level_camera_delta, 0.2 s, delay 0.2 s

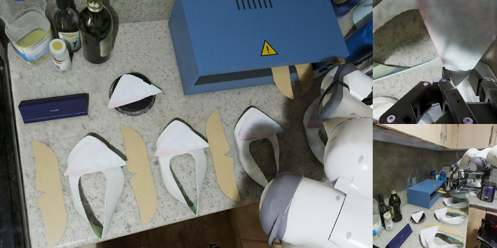R 712 878 312, 25 97 -4, 23 -1 97, 32. Camera 953, 21 94 28, 98 -22 0

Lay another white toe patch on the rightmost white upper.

R504514513505498501468
